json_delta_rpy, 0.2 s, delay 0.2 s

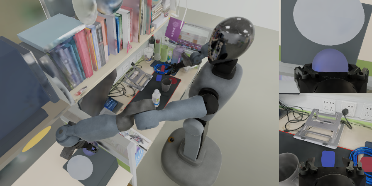R 415 -296 107, 69 33 -64, 40 -92 -4, 72. L 456 622 193, 3 -22 -97, 99 17 -1, 89. Camera 7 793 1158, 35 -54 -76, -84 -54 0

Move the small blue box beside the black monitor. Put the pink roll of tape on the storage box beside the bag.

{"right": {"position": {"x": -2.3, "y": -0.4, "z": -3.5}, "rotation": {"roll": -0.5, "pitch": -0.3, "yaw": 0.4}, "grip": 0.69}, "left": {"grip": 0.46}}
